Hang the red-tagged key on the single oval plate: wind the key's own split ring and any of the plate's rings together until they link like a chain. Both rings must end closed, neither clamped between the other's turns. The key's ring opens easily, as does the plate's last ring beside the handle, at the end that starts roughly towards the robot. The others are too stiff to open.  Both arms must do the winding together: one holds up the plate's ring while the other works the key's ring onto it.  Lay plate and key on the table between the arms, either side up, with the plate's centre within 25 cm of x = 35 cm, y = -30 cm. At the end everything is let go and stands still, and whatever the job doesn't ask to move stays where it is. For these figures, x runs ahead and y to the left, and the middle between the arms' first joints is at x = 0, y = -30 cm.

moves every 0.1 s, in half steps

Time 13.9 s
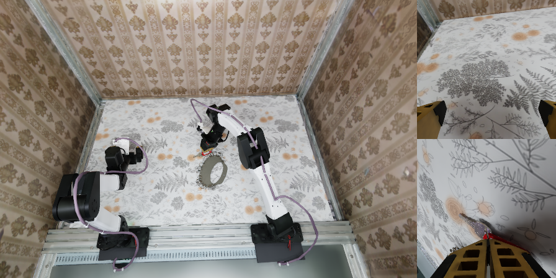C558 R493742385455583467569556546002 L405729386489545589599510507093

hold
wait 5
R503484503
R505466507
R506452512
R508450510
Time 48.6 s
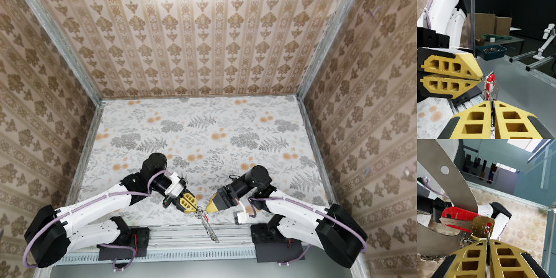C558 R498681298419496442521405476002 L491684300582508443444491418002

hold
hold
hold
hold
hold
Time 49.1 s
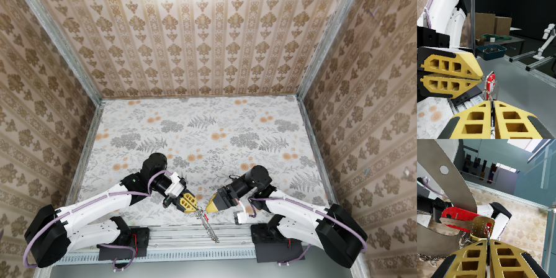C558 R498681298419496442521405476002 L491684300582508443444491418002

hold
hold
hold
hold
hold
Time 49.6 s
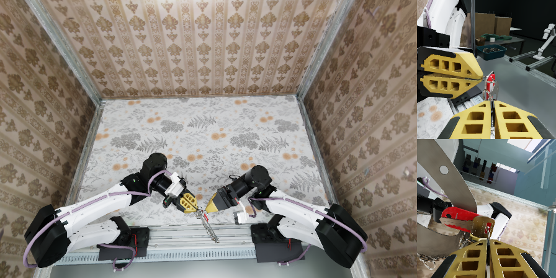C558 R498681298419496442521405476002 L491684300582508443444491418002

hold
hold
hold
hold
hold
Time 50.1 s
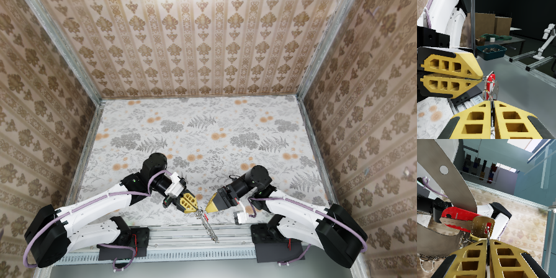C558 R498681298419496442521405476002 L491684300582508443444491418002

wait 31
R500502502
R497506503
R497510505
R494512509
R496510507
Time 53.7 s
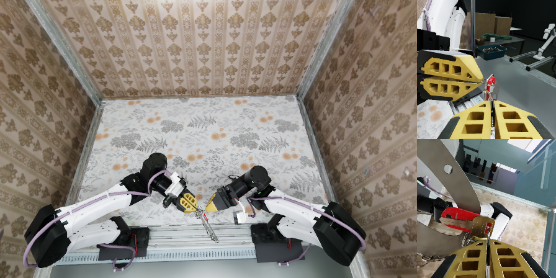C558 R498682299419496442522405476002 L491684300582509443444491418002

R499506506
R499502504
R499504504
R499504504
R499504504
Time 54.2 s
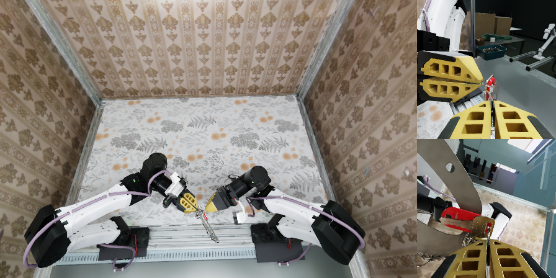C558 R498682299419496442523406475002 L491684300582509443444491418002

R499504504
R499504504
hold
hold
hold
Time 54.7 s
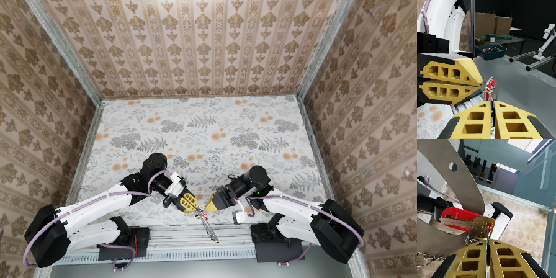C558 R498682299419496442522406475002 L491684300582509443444491418002

hold
hold
hold
R500502502
R498504502
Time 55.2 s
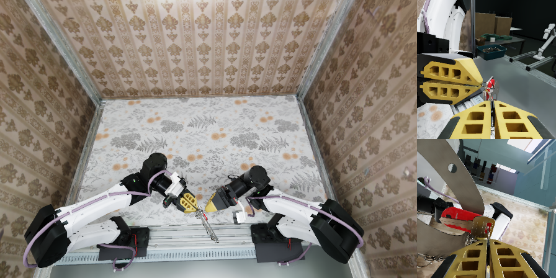C558 R498682299419496442522405476002 L491684300582509443444491418002

R498504502
R498504502
R497504503
R495504503
R495504503
